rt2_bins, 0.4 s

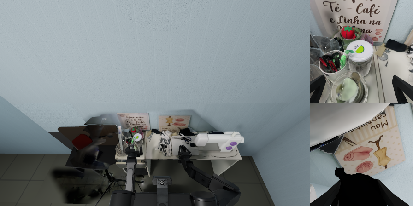R 446 -189 139, 98 17 -10, -11 90 42, 50. L 439 234 168, 93 1 -38, 2 -100 2, 99. Camera -42 7 1292, 67 4 -74, 2 -100 -3

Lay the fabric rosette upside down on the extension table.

0 132 100 119 72 120 113 137 128 128 128 128 128 128 2
